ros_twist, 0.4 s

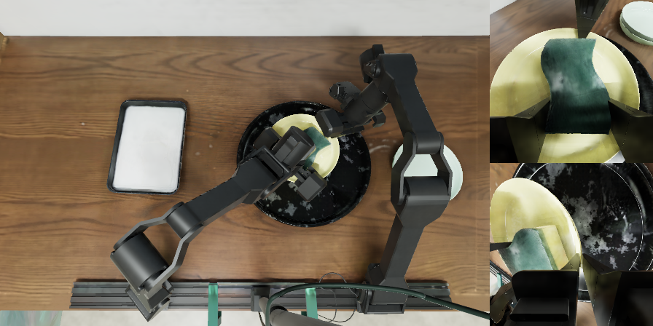R 385 -180 104, -17 36 -92, 35 -85 -39, 1. L 319 -88 100, 44 -46 -77, -73 -68 -1, 56. Camera 31 39 910, 32 1 -95, 1 -100 0

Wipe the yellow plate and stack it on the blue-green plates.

right_twist: {linear: {x: 0.002, y: 0.002, z: 0.001}, angular: {x: 0.00, y: -0.02, z: 0.00}}
right_gripper: {position: 0.000}
left_twist: {linear: {x: 0.027, y: 0.024, z: -0.001}, angular: {x: -0.06, y: 0.01, z: 0.01}}
left_gripper: {position: 0.052}
